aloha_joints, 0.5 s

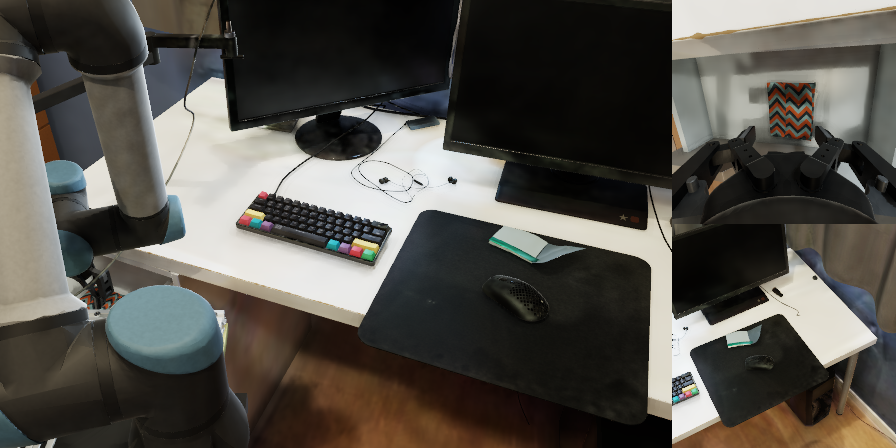R joints -73 -50 129 -176 -83 43, 413 293 -65, 9 15 -98, -42 -89 -17, 85. Camera -502 -176 785, 80 -2 -60, -2 -100 0
[-1.280, -0.878, 2.248, -3.073, -1.454, 0.746, 1.00]

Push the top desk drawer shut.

[-1.300, -0.973, 2.307, -3.111, -1.403, 0.729, 1.00]
